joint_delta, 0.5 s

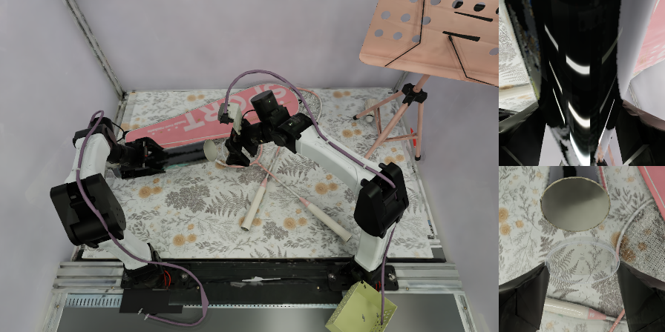R joints 40 105 95 -31 -35 -23, 308 77 219, 9 84 -53, 99 -15 -6, 67. L joints 20 94 71 -59 29 -72, 327 310 135, 29 -41 -86, 95 6 30, 66. Camera -175 -1 955, 51 3 -86, 1 -100 -3

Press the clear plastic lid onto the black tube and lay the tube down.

R508498498561471495460 L500500500500500500459
